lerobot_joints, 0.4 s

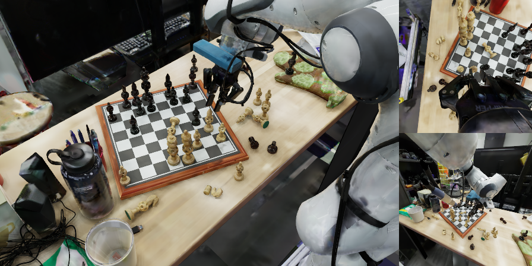R joints -32 2 10 -125 26 114 54, 487 -98 114, -2 46 -89, 100 1 -2, 29. Camera -16 432 798, 49 -46 -74, -69 -73 0
{"j1.pos": -31.6, "j2.pos": 1.8, "j3.pos": 9.6, "j4.pos": -124.8, "j5.pos": 26.2, "j6.pos": 113.5, "j7.pos": 53.7, "grip.pos": 33}

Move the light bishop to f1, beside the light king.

{"j1.pos": -31.1, "j2.pos": 2.5, "j3.pos": 10.1, "j4.pos": -126.5, "j5.pos": 27.7, "j6.pos": 116.4, "j7.pos": 52.7, "grip.pos": 32}
